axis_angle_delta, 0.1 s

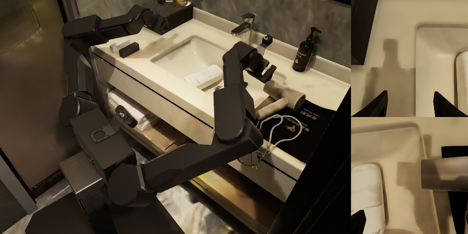R 689 -153 126, 66 4 -75, 6 -100 0, 99. L 615 341 118, 75 14 -64, 18 -98 0, 46. Base. Camera -70 -650 760, 42 56 -71, 80 -60 0

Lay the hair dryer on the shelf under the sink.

right gripper: 10.0
left position: 0.0 0.0 0.0; gripper: 4.6
base: 0.2 0.4 -1.1
